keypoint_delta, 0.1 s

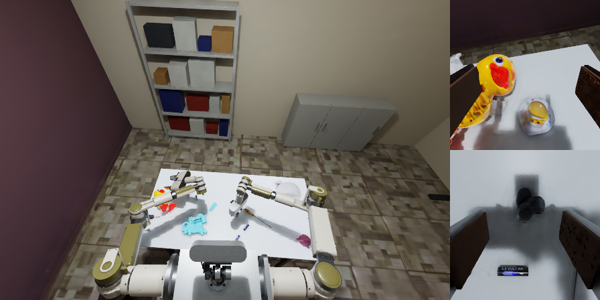R 113 1246 501, 0 100 0, 68 0 73, 58. L -364 1167 676, -78 58 24, 30 0 96, 80. Camera 1317, 2 76 65, 100 -2 0

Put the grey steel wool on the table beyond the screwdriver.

R498523508498500497505499503 L501498501499499498501500507
